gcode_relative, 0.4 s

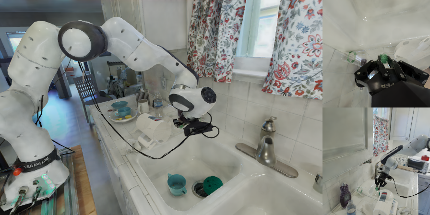R 647 -55 86, 13 69 -71, -97 23 5, 29. Camera 171 -684 532, 46 80 -39, 85 -52 -8

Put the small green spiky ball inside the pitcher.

G91 G1 X-50.8 Y-16.5 Z-7.7 A4.4 B-1.7 C8.4 S0.0
